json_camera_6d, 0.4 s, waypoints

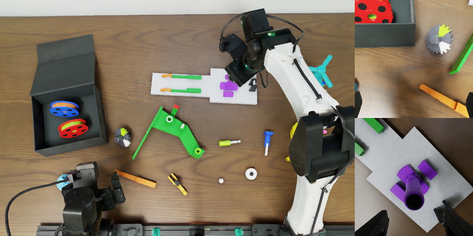R 178 -133 883, -14 12 98, 75 -63 19, 50. L -207 158 781, -7 -49 87, 99 -16 -1, 92. Camera 915, -2 -33 -94
{"right": {"position": [0.178, -0.133, 0.883], "rotation": [-0.644, -0.765, -0.003, 0.751, -0.633, 0.187], "gripper": 0.050}, "left": {"position": [-0.207, 0.158, 0.781], "rotation": [-0.147, -0.857, -0.494, 0.987, -0.161, -0.015], "gripper": 0.092}}

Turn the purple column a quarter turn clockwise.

{"right": {"position": [0.176, -0.130, 0.896], "rotation": [-0.642, -0.766, 0.004, 0.751, -0.628, 0.204], "gripper": 0.051}, "left": {"position": [-0.207, 0.158, 0.781], "rotation": [-0.147, -0.856, -0.495, 0.987, -0.161, -0.015], "gripper": 0.092}}
